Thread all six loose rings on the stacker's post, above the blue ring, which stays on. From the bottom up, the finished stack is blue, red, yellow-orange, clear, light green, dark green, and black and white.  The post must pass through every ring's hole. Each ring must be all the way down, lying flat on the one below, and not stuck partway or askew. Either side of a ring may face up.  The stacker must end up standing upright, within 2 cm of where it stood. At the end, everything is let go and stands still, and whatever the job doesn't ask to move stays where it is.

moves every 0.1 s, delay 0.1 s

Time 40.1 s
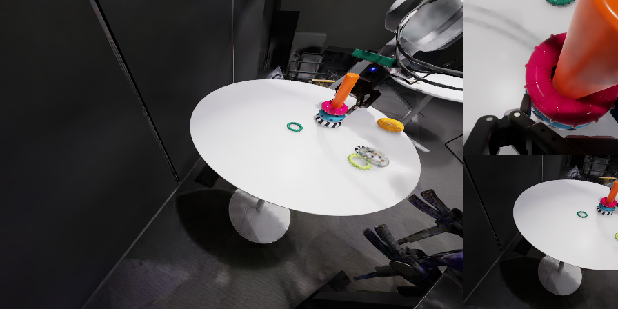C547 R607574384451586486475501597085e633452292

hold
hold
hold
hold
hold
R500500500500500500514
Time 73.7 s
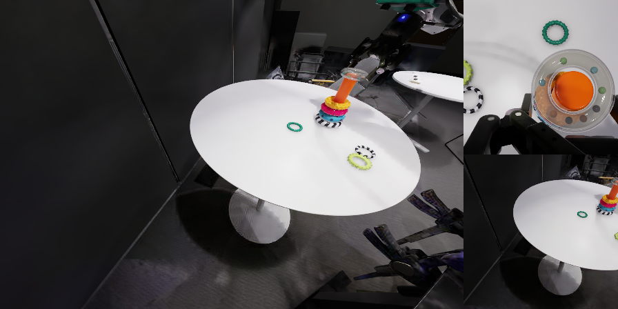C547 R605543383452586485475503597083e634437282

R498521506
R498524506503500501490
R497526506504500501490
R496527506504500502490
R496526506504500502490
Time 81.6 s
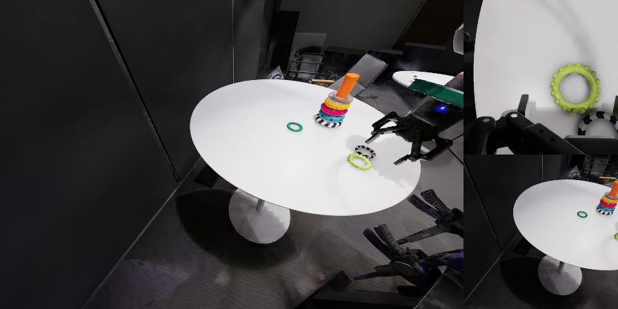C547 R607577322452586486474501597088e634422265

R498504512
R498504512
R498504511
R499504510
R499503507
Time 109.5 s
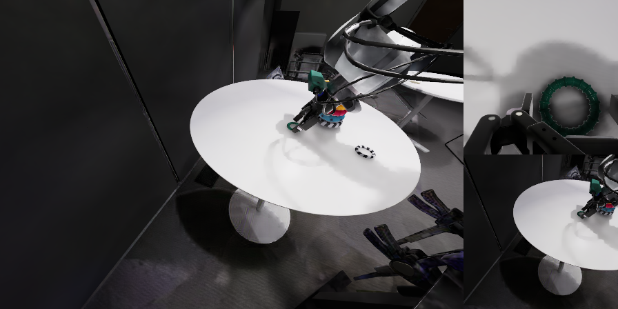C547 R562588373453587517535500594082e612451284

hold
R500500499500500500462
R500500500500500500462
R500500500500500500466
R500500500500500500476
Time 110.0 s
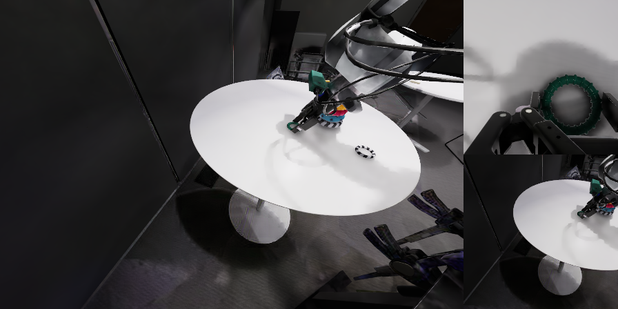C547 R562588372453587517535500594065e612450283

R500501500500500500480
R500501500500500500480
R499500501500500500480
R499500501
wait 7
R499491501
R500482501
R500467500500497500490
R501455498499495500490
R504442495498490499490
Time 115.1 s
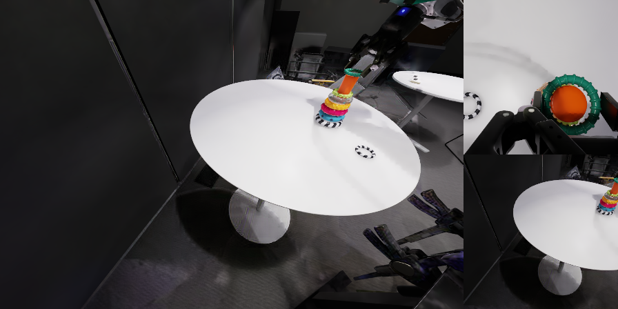C547 R601539383451586487475501597065e633435280

R499498499
R500498498
R500499498
R500499498
R500499498
R500499498
R500499498
R500499498
R500499498
R500499498
R500499498
R500499498
R500499498
R500499498
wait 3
R500502500
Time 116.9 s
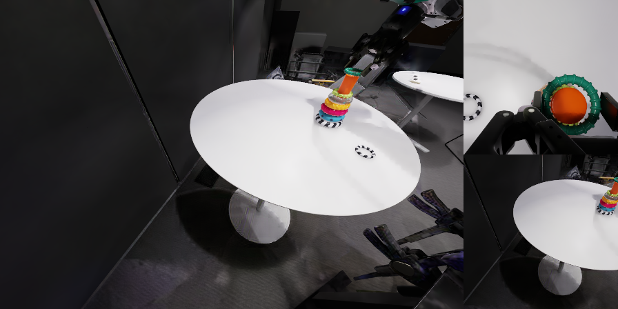C547 R601538382451586487475501597065e633435280

R500504501
R500505502
R500507503
R500509505
R500511506
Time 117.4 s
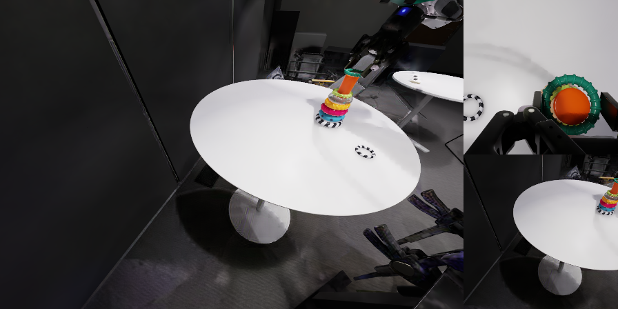C547 R601539382451586486475502597065e633435280

R500513507
R500515509
R500514510
R500516510
R500518510
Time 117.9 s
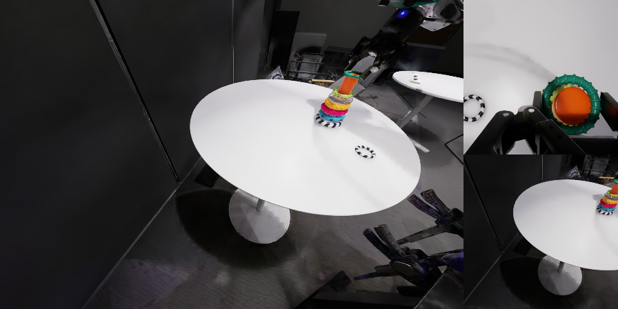C547 R601540381451586485475503597065e633435280

R500517510
R500518511
R500518511503500500490
R500516511503500500490
R500517511504500500490
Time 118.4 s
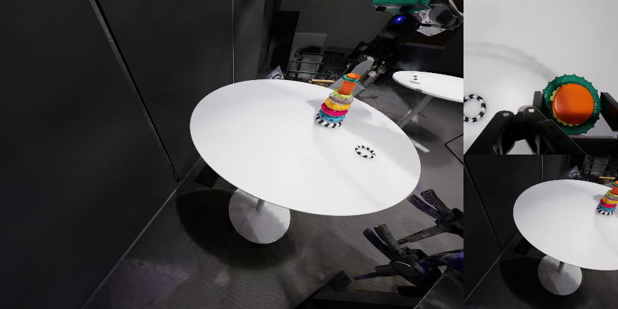C547 R601544380452586484476504597065e633436281

R499518512504500500490
R499516511504500500490
R499517511503500501490
R500518510503499501490
R500516511504499501490
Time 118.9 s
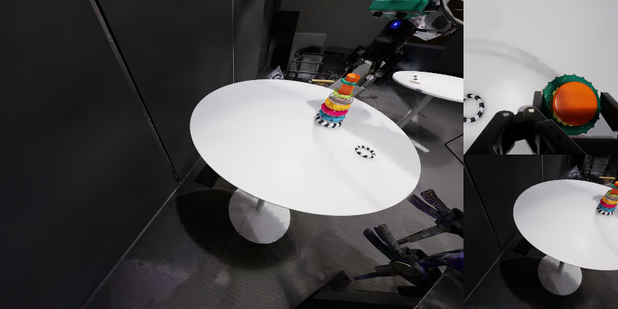C547 R601546380452586484476504597065e633437281

R499517511504500501490
R499517511504500501490
R499516510504500501490
R499517510504500501490
R499517510504500501490
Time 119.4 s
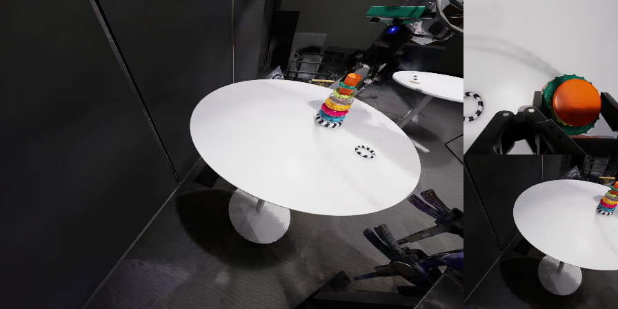C547 R601549380453587484475504597065e632438282

R499516510504500502490
R498514510503500502490
R498512511503500502490
R498510511504500502490
R498509512504500502490
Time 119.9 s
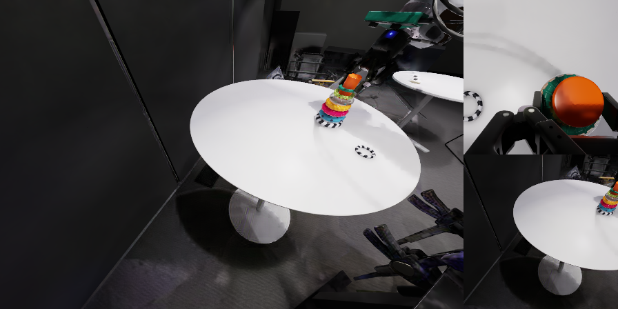C547 R601551379453587484475504597065e632438283

R498508512504500502490
R498508512504500502490
R499508510503500501490
R499506507
R499503506
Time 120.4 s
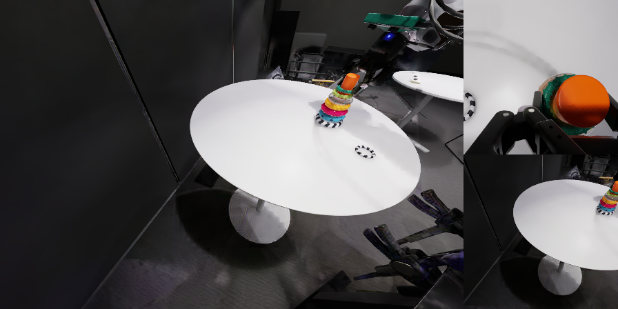C547 R601553381451586487475501597065e632439283

R499500505
R499498503
R499498502
hold
hold
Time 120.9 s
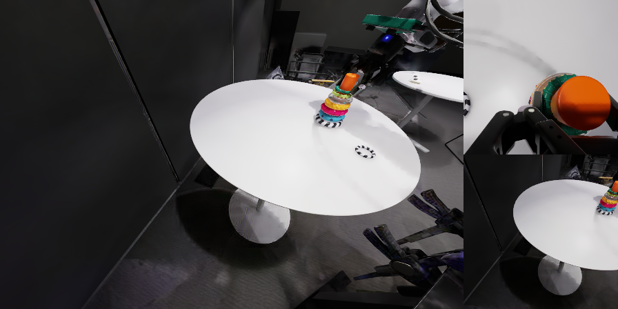C547 R601553383451587488475500597065e632440284

hold
hold
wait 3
R500500499499500500514
R500499499499500500514
R507495500499500500514
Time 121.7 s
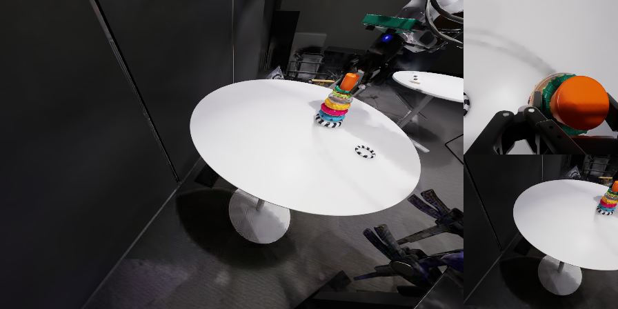C547 R601553383451587488475500597072e632440284

R514491501499500500506
R528486499
R540482495
R535484493
R534487481
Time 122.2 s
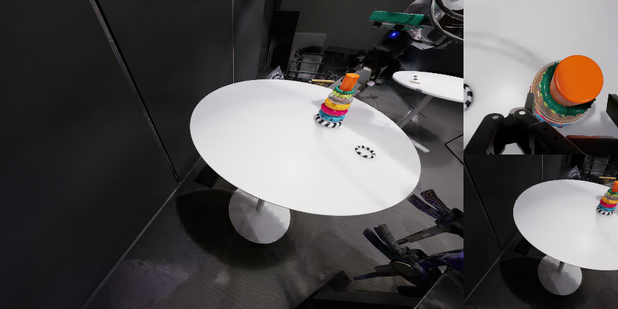C547 R609550384451586488477500597078e634439284

R533492470
R533495461
R530501451
R526505445
R523509442
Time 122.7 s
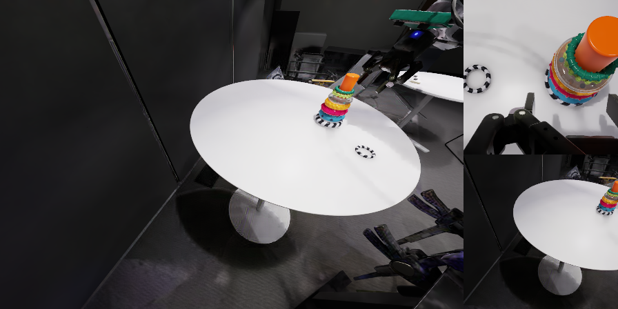C547 R619551376450585486476502597078e638435281

R516507455
R512509456503500498500
R509512455503500498500
R508516451503500499500
R504511460503500499500
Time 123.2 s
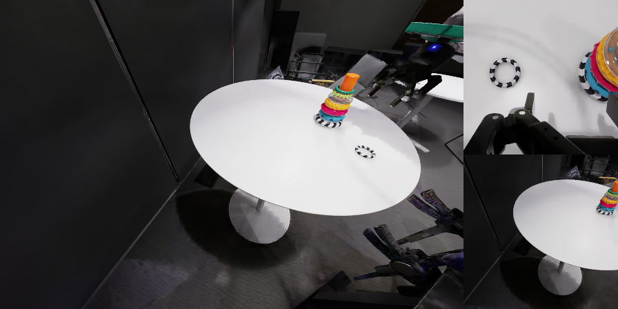C547 R623557362451586485475503597078e639430276

R501514460503500499500
R499516460504500499500
R498520456504500499500
R499514464503500499500
R498515465503500499500
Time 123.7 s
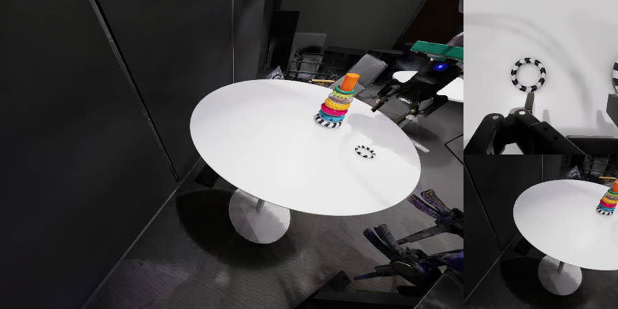C547 R623566349451586484475503597078e638428273

R497514469503501499500
R496515471504501499500
R497514473504500498500
R499508479503500498500
R499506484503500498500
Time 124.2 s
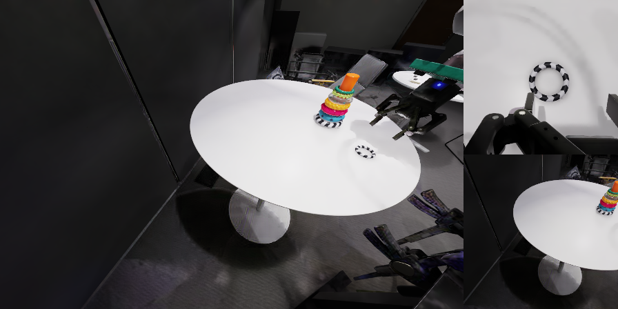C547 R621573341450585485475503597078e638427273

R499505487503500498500
R499506489503500498500
R499507489503500498500
R499508490503500498500
R500509490503500498500
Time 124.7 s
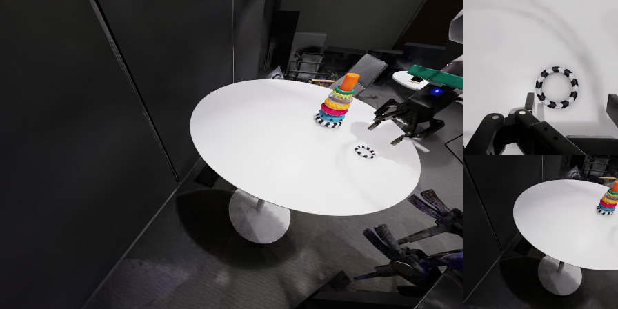C547 R619575339450585485476503597078e637427273

R500510490503500498500
R501510491503499498500
R503508493502499498500
R504505494502499497500
R504503496503500497500
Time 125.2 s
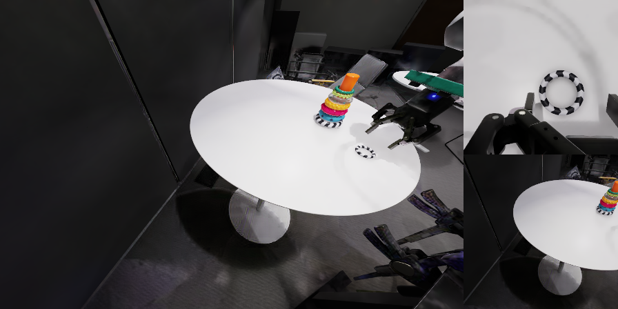C547 R618577337450585485476502597078e637428273

R504502496503500497500
R504502496503500498500
R503501495
R502499495
R501497497
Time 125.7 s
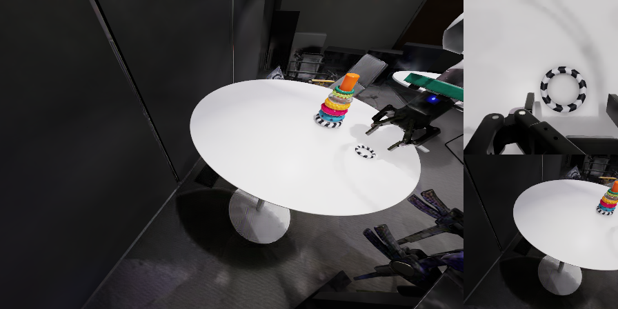C547 R619579337451586487475501597078e636428273

R500496499
R499495500
R499496500
R500498500
hold
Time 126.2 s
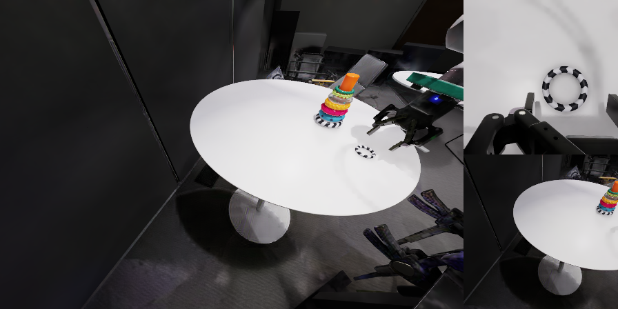C547 R619577336451587488475500597078e636427272

hold
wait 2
R494508500
R489513500
R490514500
R492519500
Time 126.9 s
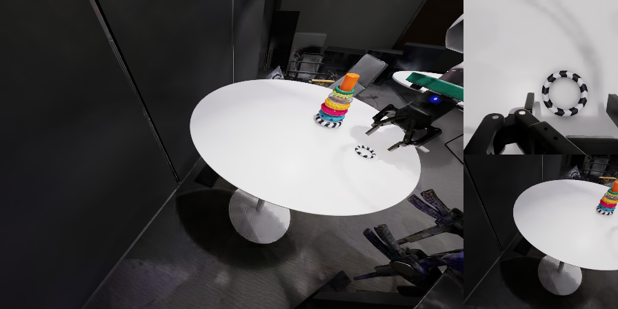C547 R616578336451586488476500597078e636427273

R494521500
R496521501
R496520502
R496519503
R497515504
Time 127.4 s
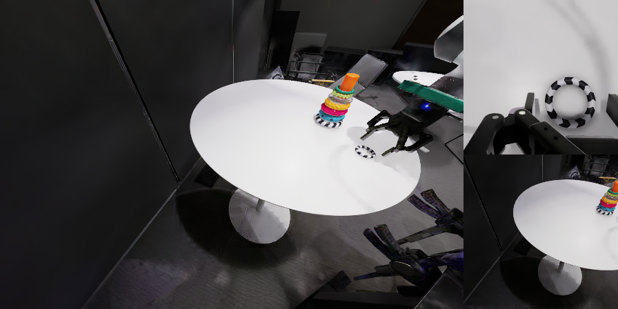C547 R614583334451586488476500597078e635429274

R497514505
R497514505
R496515505
R497514506
R498512506
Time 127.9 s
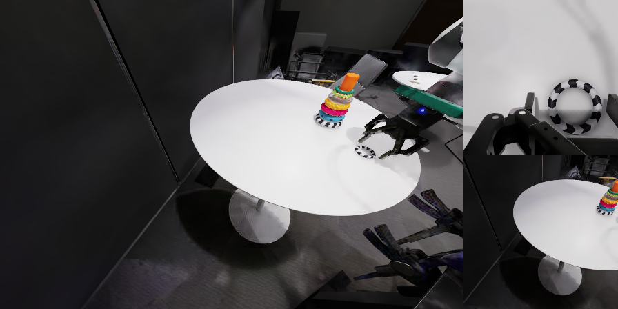C547 R613585333451586488476500597078e634430276

R499510507
R499509508
R499508508
R499508508
R499508507
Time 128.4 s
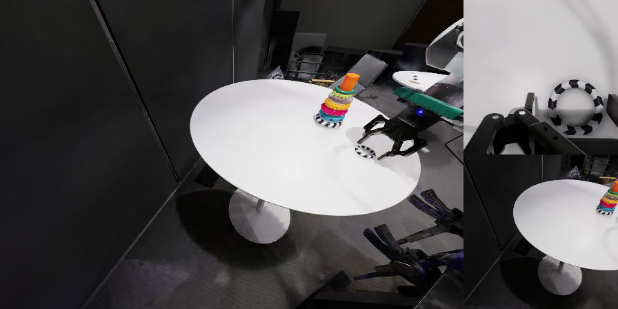C547 R613586334451586488476500597078e634431277

R499507504
R499504502
hold
hold
R500497500
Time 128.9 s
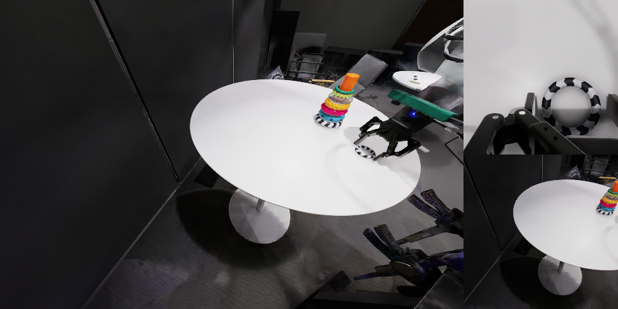C547 R613588335451586487475500597078e633433278

R501497499
R501498499
R501498499
R501498499
R501498499
R501498499499500500465
R501498499499500500464
R501498499499500500468
R500497496499500500478
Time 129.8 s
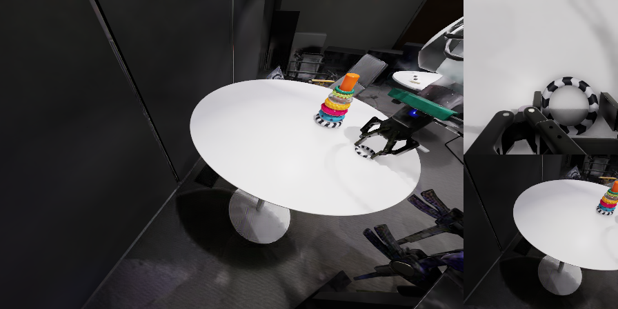C547 R613587336451586488476500597060e633433278

R500498495499500500482
R500498495499500500482
R500498495499500500482
R500498495
R500498495
R500498496
R500498496
R500498497
R500498498
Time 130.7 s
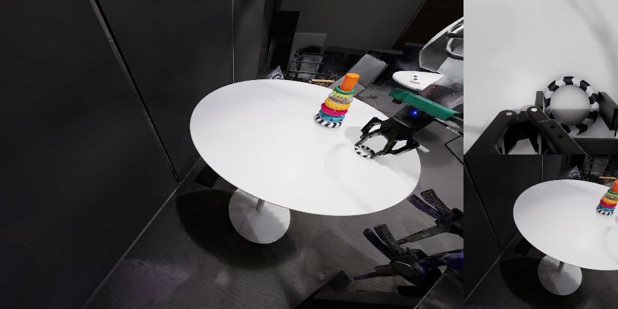C547 R613587335451586488476500597060e634433278

R500498499
hold
hold
hold
R500491500
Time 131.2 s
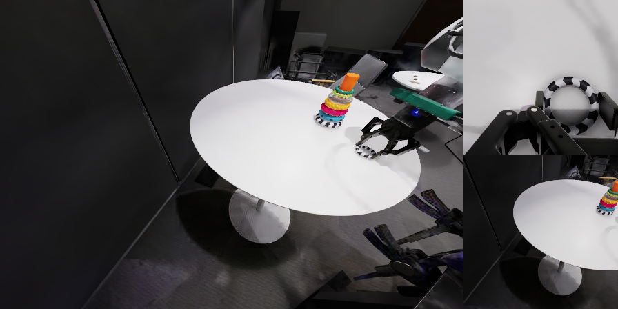C547 R613587335451586488476500597060e634432277

R500482500
R499467502
R498455503
R496442507
R495433510
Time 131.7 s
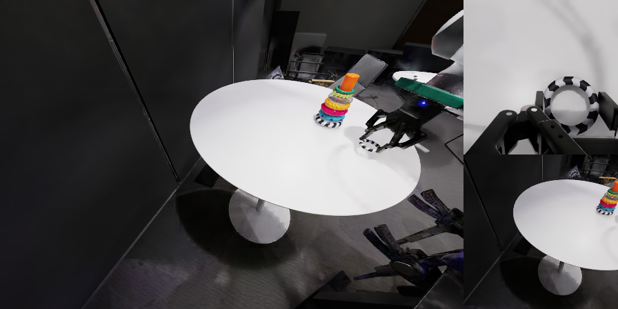C547 R613576337452587487476501597060e635427271

R494429516
R493429520
R492433528
R490437536
R488445546
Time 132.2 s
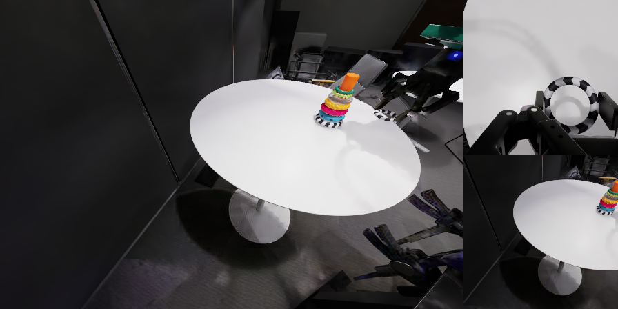C547 R610550344451586488476500597060e638418260

R487451553
R486465556
R487477556
R488489555
R488501556498498498490
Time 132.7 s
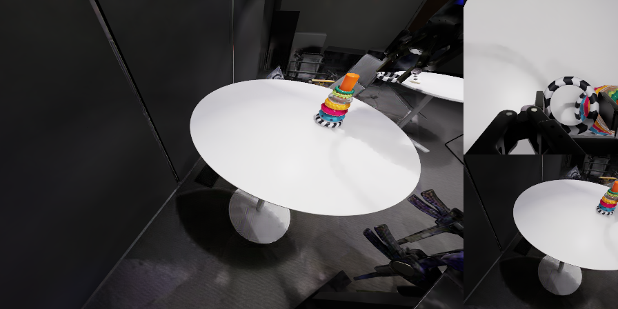C547 R606531360450586489477499597060e638419260

R488508555498498498490
R489512549498498499490
R491515544
R492515539
R494514535
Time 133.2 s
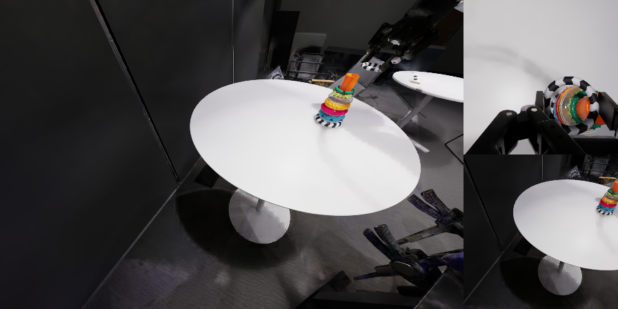C547 R602532373452587488476500597060e635425269

R495512529
R495513524
R495515520
R495516518
R495515516
